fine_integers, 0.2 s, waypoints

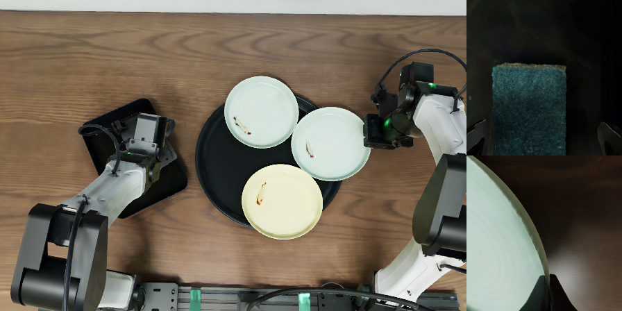R 361 -280 62, 5 15 -99, -1 -99 -15, 3. L 329 250 39, 43 24 -87, 51 -86 1, 75. Camera 31 22 915, 32 2 -95, 3 -100 -1
36063,-28049,6194,-29872,215,-726,315,32904,24975,3895,-28186,-7736,-7535,7531

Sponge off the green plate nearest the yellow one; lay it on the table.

36086,-28069,6217,-29875,218,-730,0,32764,25169,3044,-28301,-7711,-7175,7622
